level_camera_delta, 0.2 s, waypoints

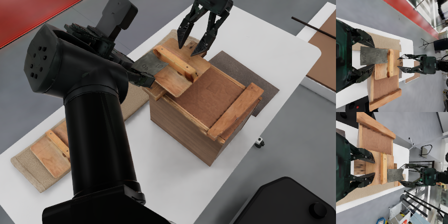R 51 526 520, -48 74 -47, -74 -6 67, 38. L -70 520 441, 39 77 50, 75 5 -66, 64. Camera 780, 0 85 52, 100 0 0

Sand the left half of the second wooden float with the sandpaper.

R499509499500500500499 L501508503500500500489
